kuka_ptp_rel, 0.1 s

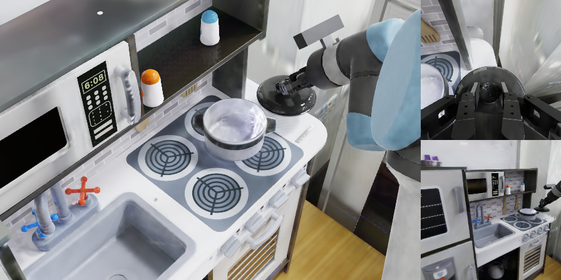R joints -238 -59 107 -170 -62 -37, 572 -448 88, 65 -15 -74, -23 -97 -1, 29. Camera 197 260 782, 43 -52 -74, -77 -63 0

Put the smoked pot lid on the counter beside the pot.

PTP_REL {A1 0.01, A2 0.64, A3 0.07, A4 -0.71, A5 0.00, A6 0.00}
GRIP(0.4)
